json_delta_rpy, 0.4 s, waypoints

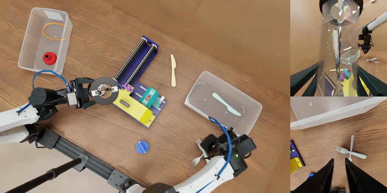R 343 -450 122, 12 5 -99, -26 -96 -8, 28. L 307 21 292, 59 -79 18, -74 -61 -27, 65. Camera 271 -180 959, 14 8 -99, 49 -87 0

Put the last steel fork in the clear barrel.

{"right": {"position": {"x": -3.7, "y": -44.5, "z": -35.4}, "rotation": {"roll": -1.9, "pitch": 6.5, "yaw": -1.1}}, "left": {"position": {"x": 0.1, "y": 0.1, "z": 0.1}, "grip": 0.26}}
